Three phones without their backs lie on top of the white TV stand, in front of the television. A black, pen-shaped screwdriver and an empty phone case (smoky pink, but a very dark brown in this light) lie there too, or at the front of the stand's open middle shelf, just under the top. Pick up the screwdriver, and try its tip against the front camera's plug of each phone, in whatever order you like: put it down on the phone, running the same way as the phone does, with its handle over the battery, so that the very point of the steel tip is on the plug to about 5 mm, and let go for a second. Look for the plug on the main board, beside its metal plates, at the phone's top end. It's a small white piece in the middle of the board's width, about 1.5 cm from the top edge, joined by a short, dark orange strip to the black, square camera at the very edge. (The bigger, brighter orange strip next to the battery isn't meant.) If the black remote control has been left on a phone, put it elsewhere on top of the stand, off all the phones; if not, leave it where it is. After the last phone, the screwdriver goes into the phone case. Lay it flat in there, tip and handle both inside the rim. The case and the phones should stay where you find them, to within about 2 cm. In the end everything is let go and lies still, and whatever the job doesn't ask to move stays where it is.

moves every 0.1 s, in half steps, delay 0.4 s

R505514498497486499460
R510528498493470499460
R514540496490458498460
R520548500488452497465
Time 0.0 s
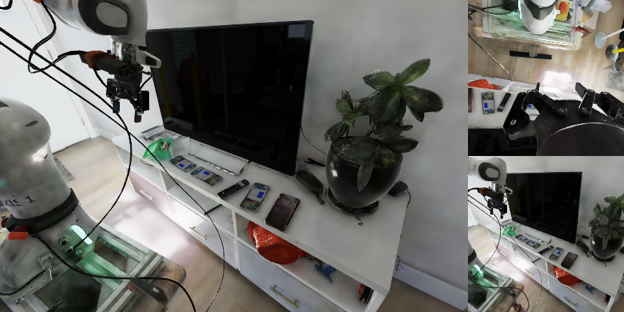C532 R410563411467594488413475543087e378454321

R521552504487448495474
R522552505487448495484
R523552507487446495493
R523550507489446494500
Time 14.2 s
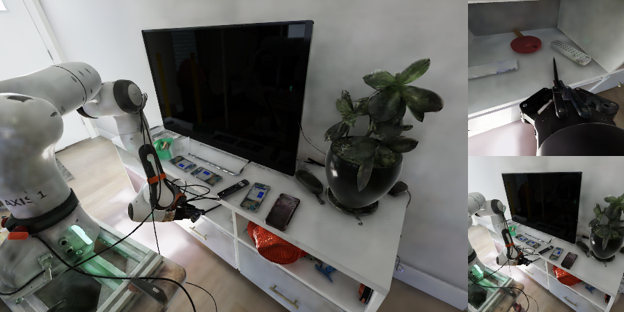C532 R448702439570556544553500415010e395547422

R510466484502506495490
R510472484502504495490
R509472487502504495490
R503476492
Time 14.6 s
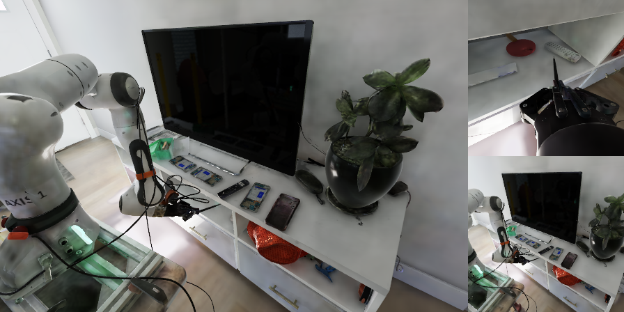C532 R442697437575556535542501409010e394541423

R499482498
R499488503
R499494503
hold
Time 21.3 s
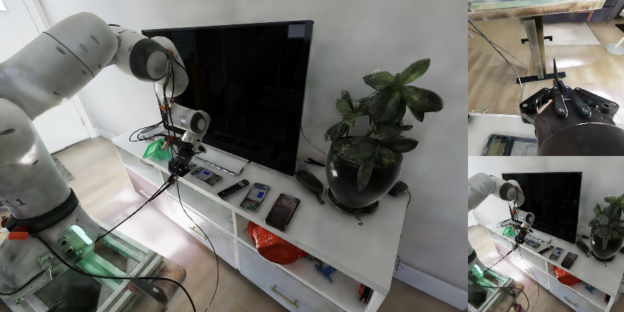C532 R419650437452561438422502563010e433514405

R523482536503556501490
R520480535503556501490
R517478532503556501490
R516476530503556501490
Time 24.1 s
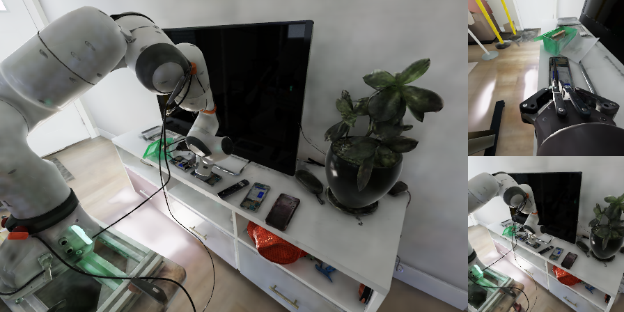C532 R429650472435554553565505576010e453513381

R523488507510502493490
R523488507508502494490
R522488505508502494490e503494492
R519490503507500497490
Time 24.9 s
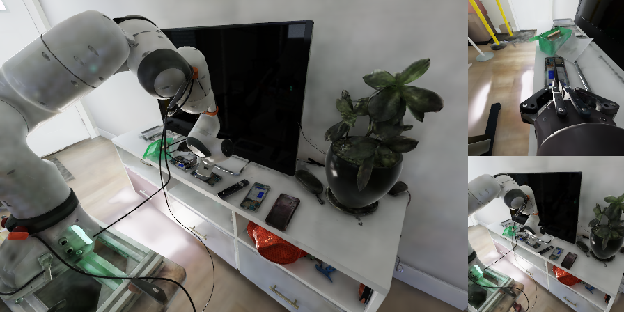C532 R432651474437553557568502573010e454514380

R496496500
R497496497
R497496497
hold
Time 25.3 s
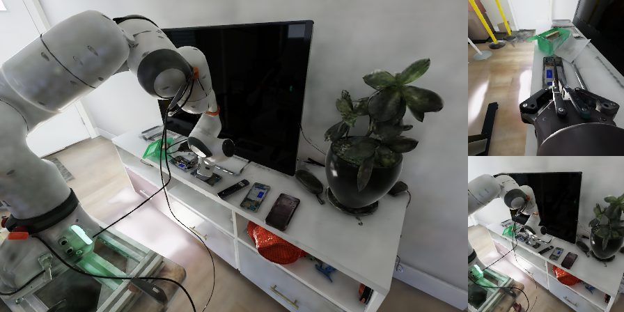C532 R433650474438553558568500573010e455514380

hold
hold
hold
hold
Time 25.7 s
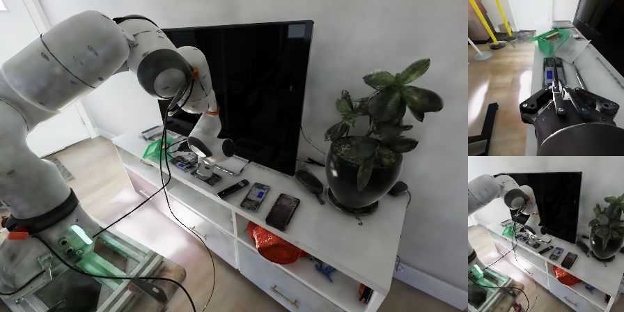C532 R432650475437552558568500574010e455514380

R500500496
R500502496
R498502496
hold
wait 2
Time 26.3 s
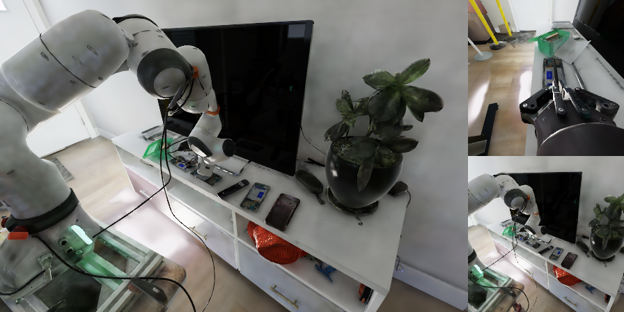C532 R433649475437552558568500574010e455514380

hold
hold
hold
hold
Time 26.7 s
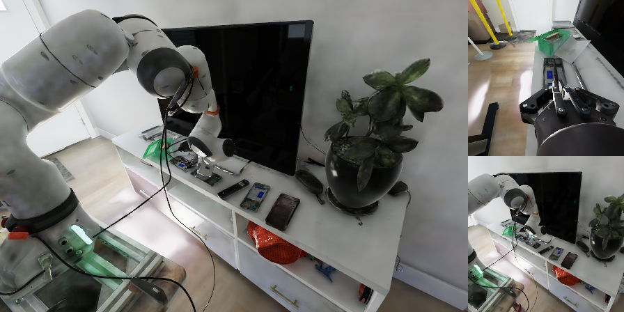C532 R433650474437552557567500574010e454514380

R499506503
R497512503
R496516506
R494520507
R493524510
R494528511
R497526512
R501524513
R504522514
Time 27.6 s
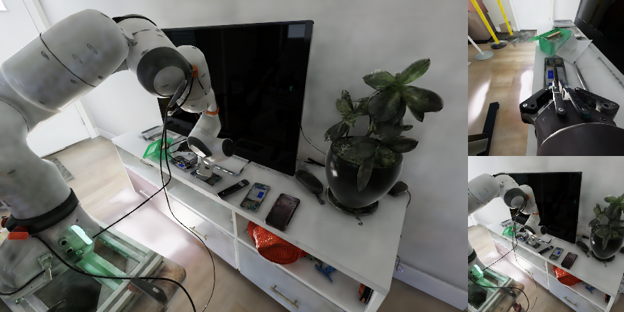C532 R432650474437553557567501574010e454514381

R507520515
R506518513
R505514511
R503508507
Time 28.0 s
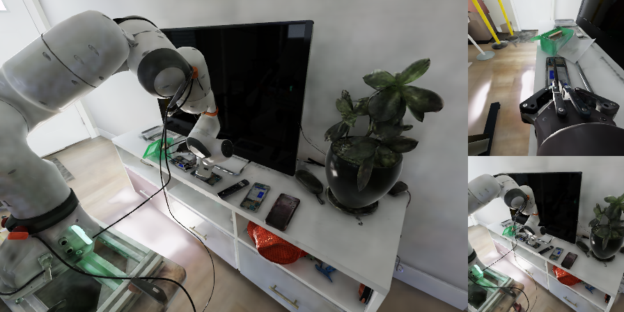C532 R430651474436553556567501575010e454515381

R500502504
hold
R498496501
R499496498
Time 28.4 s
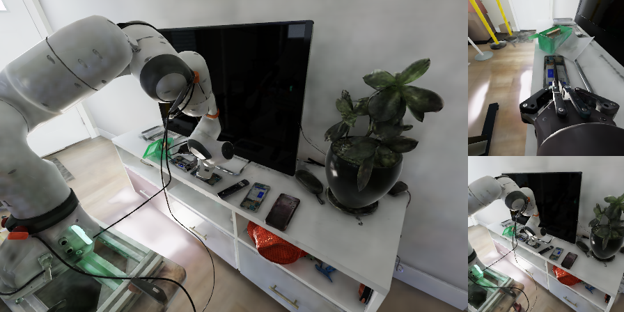C532 R431654475437552557567501574010e454517382

R499496498
R499496498
R498496496
R498496496
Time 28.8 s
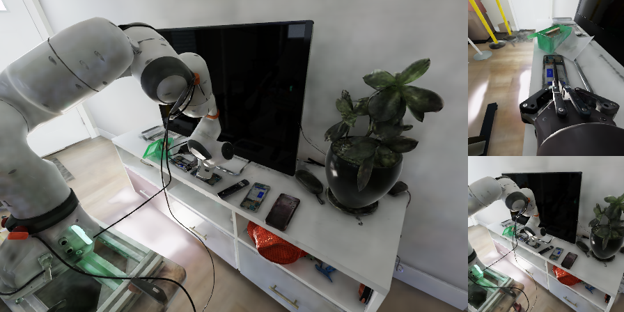C532 R431654476437553557568501574010e454518382

R500498496
R500498496
R500498496
R500498496
R500498496
R498498496
R498498496
R497496497
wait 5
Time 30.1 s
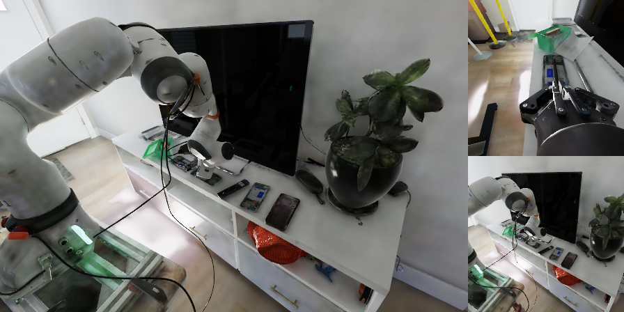C532 R431654476437552557568501574010e455518381

R502500499499502498518
R502500499499502498518
R500500500500502500518
R500500500500500500509
hold
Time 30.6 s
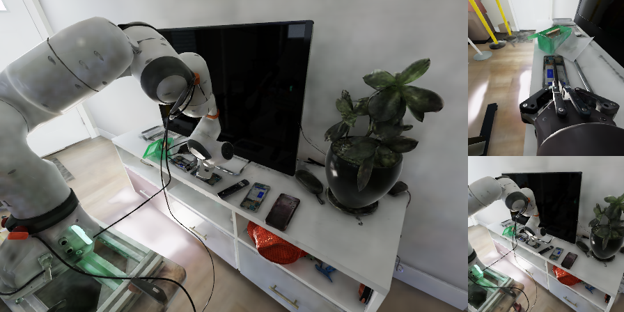C532 R431654476437552557568500574010e455518381

hold
hold
hold
hold
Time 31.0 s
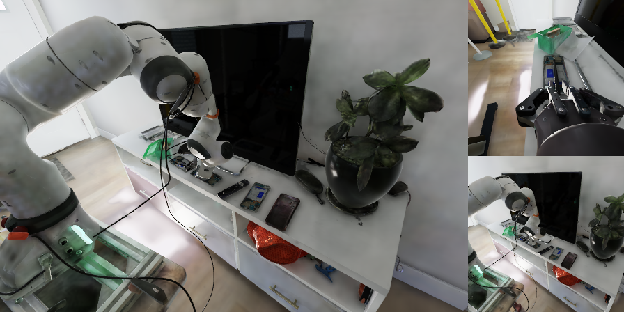C532 R431654475437553557568500574028e454517381

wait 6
R499472503492500493510
R497442503484500483510
R491442509474500472508
R483450510465502467500
R474468510461502463500
R472484506459502463500
R477496502459502463500
R485502500459502463500
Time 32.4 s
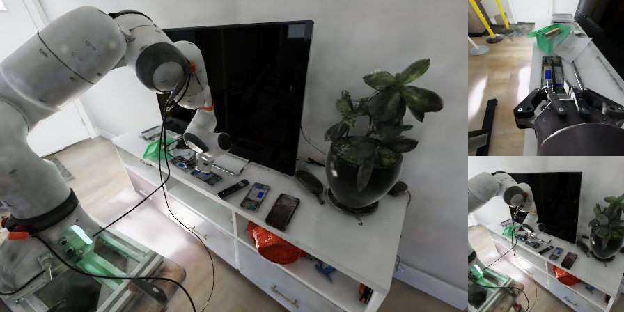C532 R432649477442561554567498574039e451510383

R489502500461502463500
R490502502461502463500
R488500503461502463500
R488500503462504460500
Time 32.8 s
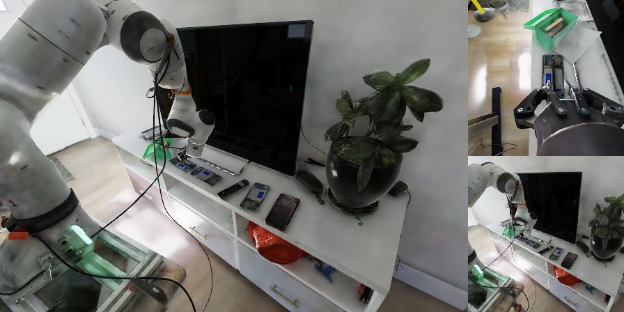C532 R428646480455579542567499574039e438499394

R487502506464504459500
R488504508466504463500
R492506506474502472500
R495512504478502479500
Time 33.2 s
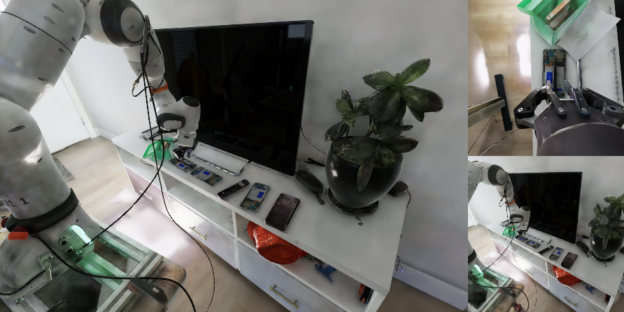C532 R426647481471592525566500575039e420494404

R501520502479502483500
R503528501477502482500
R502534504480502485500
R498532505484500490500
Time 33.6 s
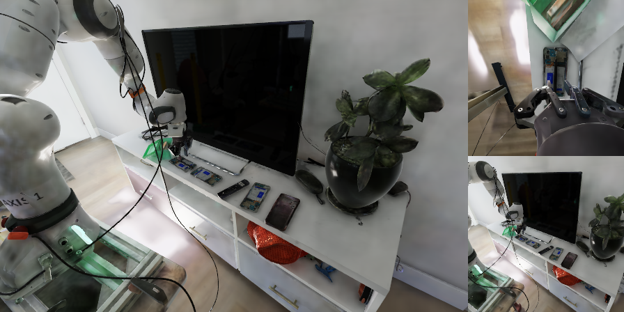C532 R423645482490599512567498575039e400492411

R498530505490500493500
R503526501492500497500
R504522500492500497500
R503520501493500499500
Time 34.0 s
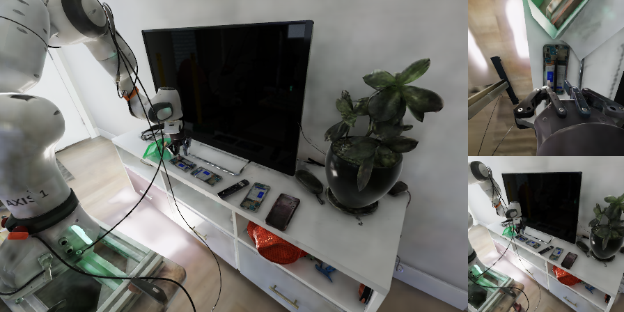C532 R423646482497600504567499574039e392493413

R499518503493500499500
R497518503
R499514503
R500508500
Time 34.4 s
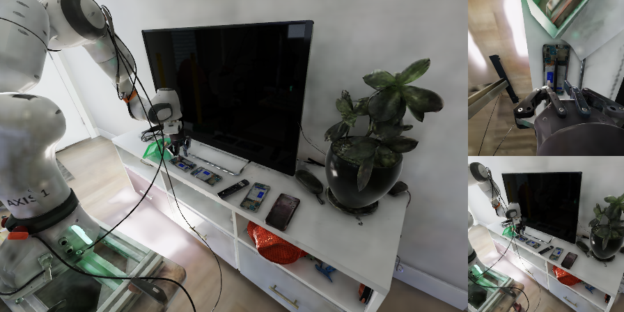C532 R424647483499600503567499574039e390494414

hold
hold
R500496500
R499496498
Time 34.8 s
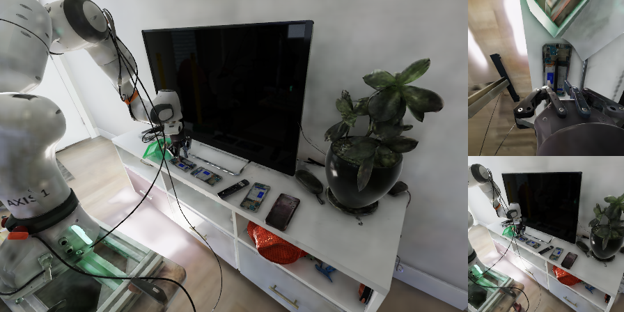C532 R423649483499600500567500574039e390496415

R497496499
R497496499
R497496499
R499496498
R499496498
R499496498
R499496498
R499496498
R499496498
R498496496
R498498496
R498500496
R500500496
R500500496
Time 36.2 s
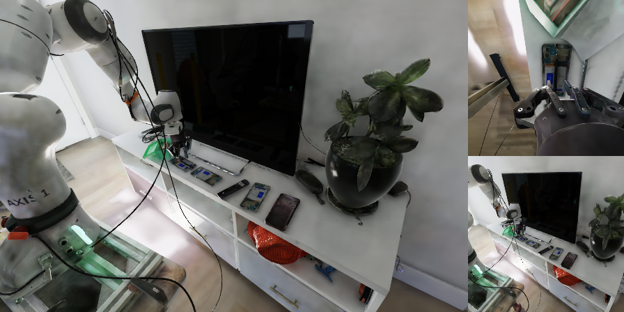C532 R423649483500600500567500574039e390497415

hold
hold
hold
hold
hold
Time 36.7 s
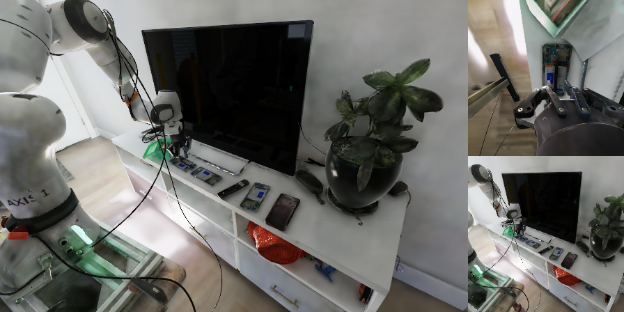C532 R423649483500600500567501574039e390497415

hold
R502512499
R502520499
R504526498
R504530500
R504530505
R503532507504502498489
R503534512504502498489
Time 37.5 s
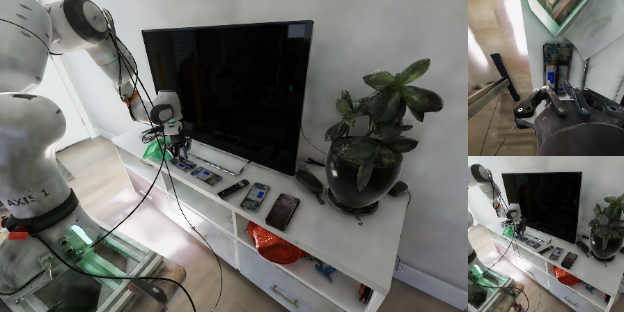C532 R423649482499600499567501574039e390497415

R502538514504502500492
R502534514
R501530517
R503524521
